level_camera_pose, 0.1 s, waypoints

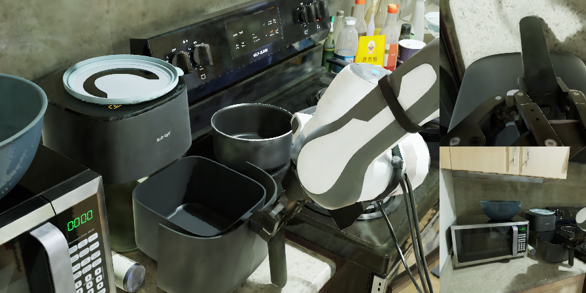R 91 572 741, -33 92 22, -61 -3 -79, 34. Camera 648, 0 48 88, 100 0 0
R523643435467592522439497421034

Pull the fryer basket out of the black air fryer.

R531640430467591525439500420000
